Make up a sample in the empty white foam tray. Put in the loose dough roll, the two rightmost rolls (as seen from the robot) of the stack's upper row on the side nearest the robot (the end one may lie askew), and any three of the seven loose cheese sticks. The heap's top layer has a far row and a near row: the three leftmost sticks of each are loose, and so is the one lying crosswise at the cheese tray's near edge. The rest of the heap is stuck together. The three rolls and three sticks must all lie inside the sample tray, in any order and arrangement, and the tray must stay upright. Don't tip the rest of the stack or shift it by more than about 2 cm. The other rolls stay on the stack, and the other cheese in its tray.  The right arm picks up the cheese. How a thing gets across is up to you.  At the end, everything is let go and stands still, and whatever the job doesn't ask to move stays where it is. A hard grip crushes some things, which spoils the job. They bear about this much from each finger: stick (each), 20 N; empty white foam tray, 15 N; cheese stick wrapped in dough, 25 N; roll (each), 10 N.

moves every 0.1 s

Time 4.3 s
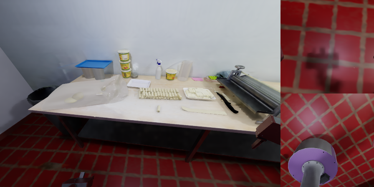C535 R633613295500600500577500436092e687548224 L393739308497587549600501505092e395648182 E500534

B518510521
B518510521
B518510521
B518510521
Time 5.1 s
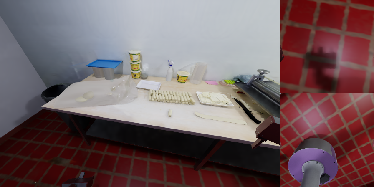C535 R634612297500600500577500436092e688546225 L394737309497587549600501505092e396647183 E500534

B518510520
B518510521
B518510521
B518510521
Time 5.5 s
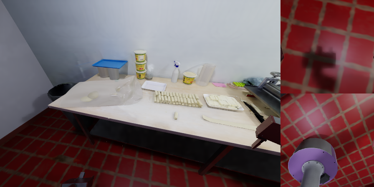C535 R633613297500600500577500436092e687547225 L393739309497587549600501505092e395648183 E500534

B518509521
B518509521
B518509521
B517509521
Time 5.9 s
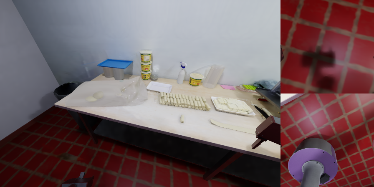C535 R637613293500600500578500437092e691547221 L396738303496587549600501505092e400648178 E500534

B517510521
B517510520
B518510521
B518509521
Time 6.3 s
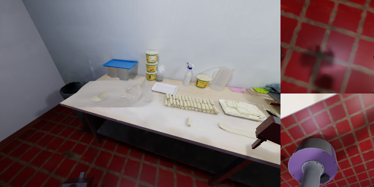C535 R631612297500600500577500436092e685546225 L390737308497587549600501505092e393647182 E500534

B518509521
B518509521
B518509521
B518509520
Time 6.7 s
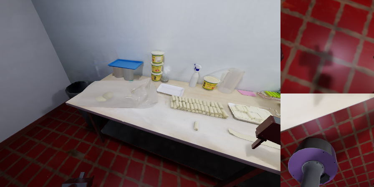C535 R634617294500600500577500436092e688551222 L393743306497587549600501505092e396652180 E500534

B518509520
B518509521
B518510521
B518510521
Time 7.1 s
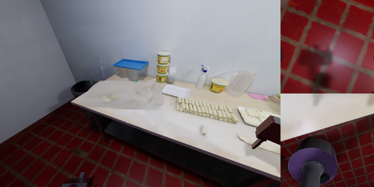C534 R633611296500600500577500436092e687545224 L392736308497587549600501505092e395646182 E500534

B518510521
B518509521
B518509521
B517509521
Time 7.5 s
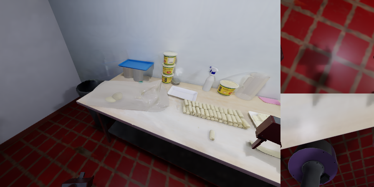C535 R633615300500600500578500437092e687550228 L392741310496587549600501506092e396650184 E500534

B517509521
B518509521
B518509520
B518509521
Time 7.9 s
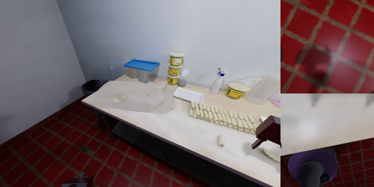C535 R632613291500600500576500435092e684548218 L392739308498587549600501503092e392648182 E500534

B518509521
B518509521
B518509521
B518509521
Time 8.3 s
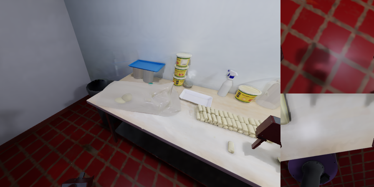C534 R635612294500600500577500436092e688546221 L394737307497587549600501504092e396647181 E500534

B518509521
B518509521
B518509521
B518509520
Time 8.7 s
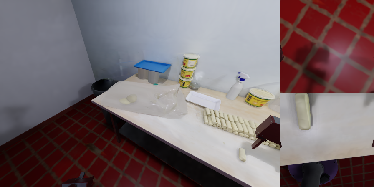C536 R635617294500600500577500437092e689551222 L394742306496587549600501505092e397652180 E500534

B518509520
B518509521
B518509521
B518510521
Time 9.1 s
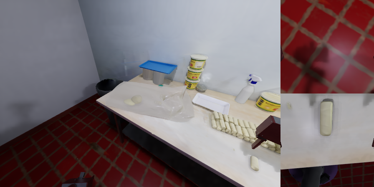C535 R633612297500600500578500437092e687547225 L392738308496587549600501505092e396647182 E500534

B514507515
B509505510
B505503506
hold
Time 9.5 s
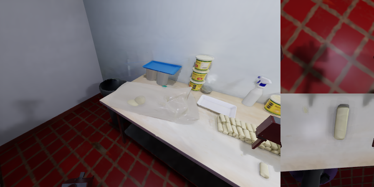C535 R633611296500600500577500436092e686546224 L393737310497587549600501504092e394646184 E500534

hold
hold
hold
E181528
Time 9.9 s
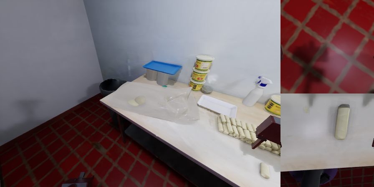C535 R633611296500600500577500436092e686546224 L393737310497587549600501504092e394646184 E494535

E181528
E225511
E296501
E366501
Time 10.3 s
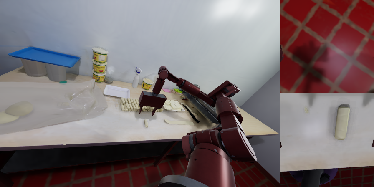C530 R546609381500600500599500516092e635543374 L378735208460587530562501578092e475644127 E447540

E438501
E486501
hold
hold
R507517504501503501500e511507496
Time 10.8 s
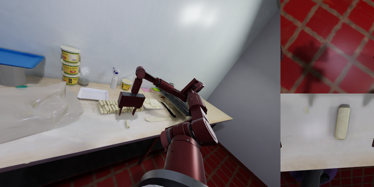C526 R514617382499600500593500537092e604551394 L388741176455587521544501590092e500651118 E436540

R522547508505508502500e530518486
R526551505505509501500e532518484
R517526500502505500500e517508491
R505505499
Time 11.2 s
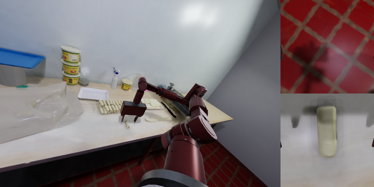C526 R522632384499600505596500528092e613556390 L388741176455587521544501590092e500651118 E436540

hold
hold
hold
R500506499500499500495
R500512499500499500495
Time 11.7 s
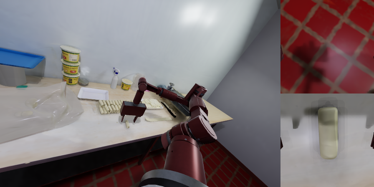C526 R521633384498600505596500528089e613556390 L388741176455587521544501590092e500651118 E436540

R501514499500499500495
R502514498500499500495
R502514498500499500495
R501511499500499500495
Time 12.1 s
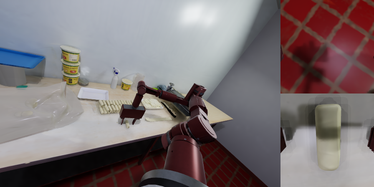C526 R522638383498600505596501529082e613555390 L388741176455587521544501590092e500651118 E436540

R501505499500500500495
R501501500500500500495
R500500500500500500495
R500500500500500500495
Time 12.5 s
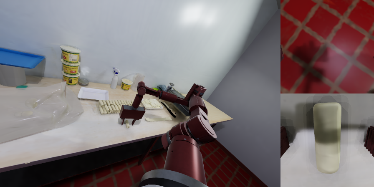C526 R522639383498600505596501530075e613555389 L388741176455587521544501590092e500651118 E436540

R500500500500500500495
R500500500500500500495
R500500500500500500495
R500500500500500500495
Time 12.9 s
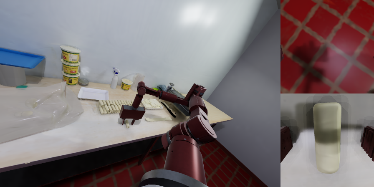C526 R522639383498600505596501530068e613555389 L388741176455587521544501590092e500651118 E436540

R500500500500500500495
R500500500500500500495
R500500500500500500495
R500500500500500500495
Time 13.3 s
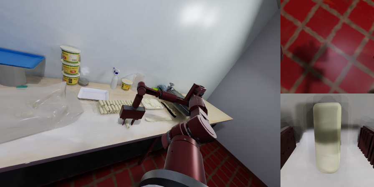C526 R522639383498600505596501530061e613555389 L388741176455587521544501590092e500651118 E436540

R500500500500500500495
R500500500500500500495
R500500500500500500495
R500500500500500500495
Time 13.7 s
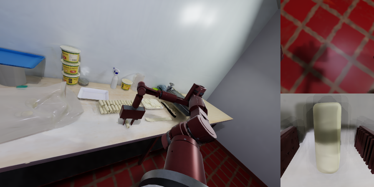C526 R522639383498600505596501530055e613555389 L388741176455587521544501590092e500651118 E436540

R500500500500500500495
R500500500500500500495
R500500500500500500495
R500500500500500500495
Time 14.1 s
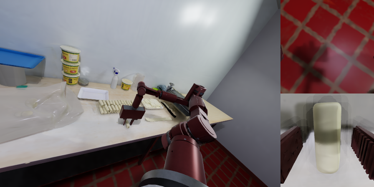C526 R522639383498600505596501530048e613555389 L388741176455587521544501590092e500651118 E436540

R500500500500500500495
R500500500500500500495
R500499500500500500495
R500500500500500500495
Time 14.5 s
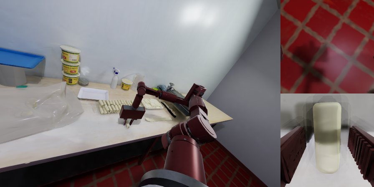C526 R522639383498600505596501530042e613555389 L388741176455587521544501590092e500651118 E436540

R500500500500500500495
R500499500500500500495
R500500500500500500495
R500500500500500500495
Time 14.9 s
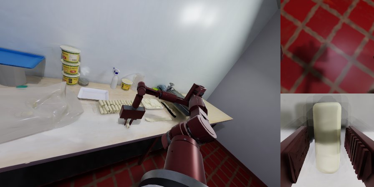C526 R522639383498600505596501530034e613555389 L388741176455587521544501590092e500651118 E436540

R500500500500500500495
R500500500500500500495
R500500500500500500495
R500500500500500500495
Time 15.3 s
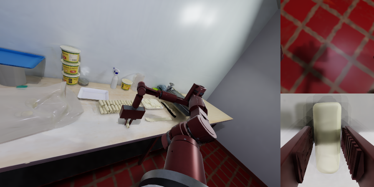C526 R522639383498600505596501530027e613555389 L388741176455587521544501590092e500651118 E436540

R500500500500500500495
R499500500500500500495
R500500500500500500495
R500500500500500500495
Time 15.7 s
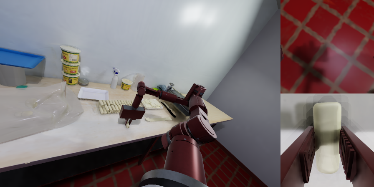C526 R522639383498600505595501530020e613555390 L388741176455587521544501590092e500651118 E436540

R500500500500500500495
hold
hold
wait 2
R500494500
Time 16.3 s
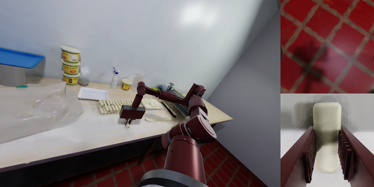C526 R522639383498600505595501530018e613555390 L388741176455587521544501590092e500651118 E436540

R500488500
R499486501
R499486500
R500485500
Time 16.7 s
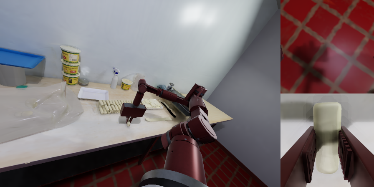C526 R522634383498600506596500529018e613556389 L388741176455587521544501590092e500651118 E436540

R500489500
R500489500
R500487500
R500486500
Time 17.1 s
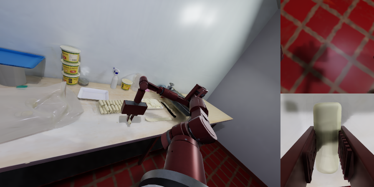C526 R522629383498600506596500529018e613556389 L388741176455587521544501590092e500651118 E436540

R500486500
R499485500
R499488500
R500495500
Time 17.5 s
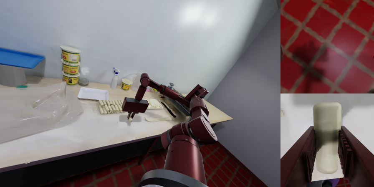C526 R522624383498600506595500530018e613556390 L388741176455587521544501590092e500651118 E436540

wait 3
R498499502e498499501
R494499506499500500500e493496504
R487498512e487493507
R481498518499499499500e480490511
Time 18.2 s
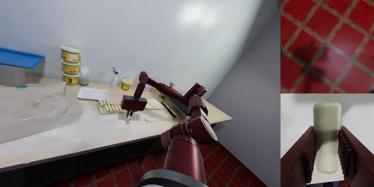C526 R518622387498600505595500530018e609554392 L388741176455587521544501590092e500651118 E436540

R475497523498499499500e474487513
R469497526e469486514
R463497529498499500500e464485514
R458497532e458485514
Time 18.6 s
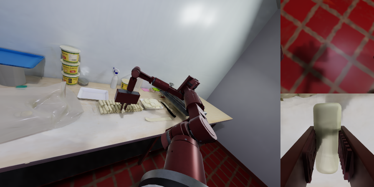C526 R504621399499600502595501531018e595548397 L388741176455587521544501590092e500650118 E436540

R453498534498499500500e453485513
R448499534e448485511
R445499533500499502500e446487508
R442500532e444489505
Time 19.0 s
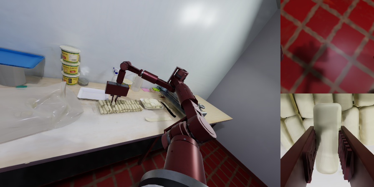C526 R484620411497600500595503532018e576543401 L388741176455587521543501590092e500650118 E436540

R441500531501500502500e441490502
R439501528501499503500e440493498
R440501525502499503500e441495495
R442501521502499503500e443497492
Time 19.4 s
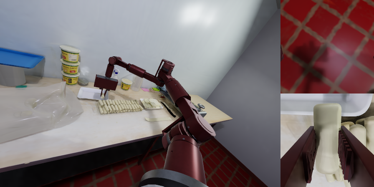C526 R455620424493600502594506533018e549539399 L388741176455587521543501590092e500650118 E436540

R444501519502499503500e445500489
R448501516503499504500e450501487
R451501511503498504500e455502485
R456500509503499503500e458503484
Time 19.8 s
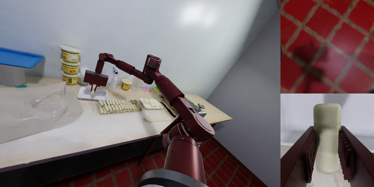C526 R433620430487599505593510536018e528540393 L388741176455587520543501590092e500650118 E436540

R462500507503499503500e464503484
R467500504503499503500e470504486
R474499503502499502500e477503488
R482499501502499502500e484502491
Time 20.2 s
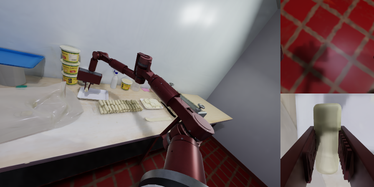C526 R420618431483598509592512538018e515539387 L389739175455587520543501590092e501648118 E436540

R489500500e492501495
R497500500e497501498
hold
hold
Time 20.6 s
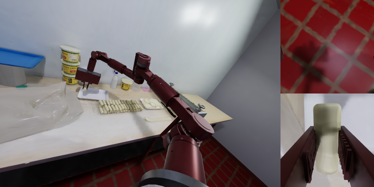C526 R418618431482598509592513538018e514539386 L389739175455587520543501590092e501648118 E436540

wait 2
R500505503
R500510505
R499512505501500500500
R499513506
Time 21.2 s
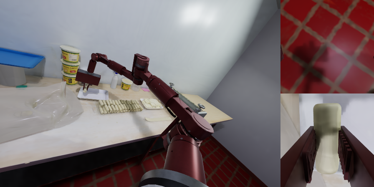C526 R418622433482598509592513538018e513542386 L389739175455587520543501590092e501648118 E436540

R499513506501500501500
R500509504
R500509504
R499511505501501500500
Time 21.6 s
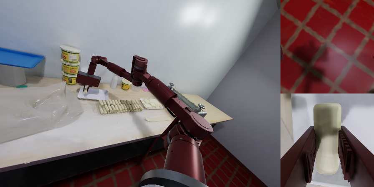C526 R418626434481598510591514538018e512544386 L389739175455587520543501590092e501648118 E436540

R499512506
R499513506
R500513505501500501500
R500509503e502504501
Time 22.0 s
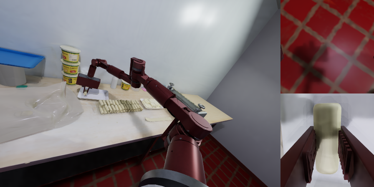C526 R417632437481597512592514537018e511547385 L389739175455587520543501590092e501648118 E436540

R501508502
R500510501
R500506500501500500509
R500502500501500500509
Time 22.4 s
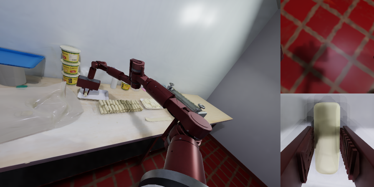C526 R417636438481597513592513537024e511549386 L389739175455587520543501590092e501648118 E436540

hold
hold
hold
hold
R501493500
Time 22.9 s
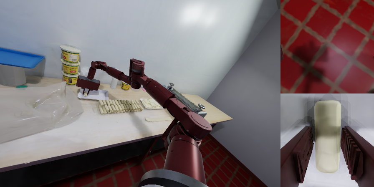C526 R417636437481597513592513538027e511549386 L389739175455587520543501590092e501648118 E436540

R501487499
R501485499
R502485499
R502486499
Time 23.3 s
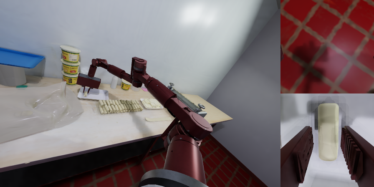C526 R418630437481597513592513537027e513545387 L389739175455587520543501590092e501648118 E436540

R502485499
R502485499
R502485499
R502486499
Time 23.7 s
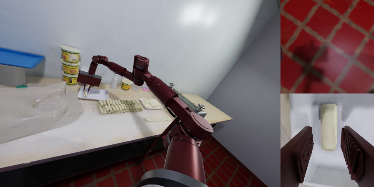C526 R419624436481597513592513537027e514542387 L389739175455587520543501590092e501648118 E436540

R501491500
R500497500
hold
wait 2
R504498503e501499500
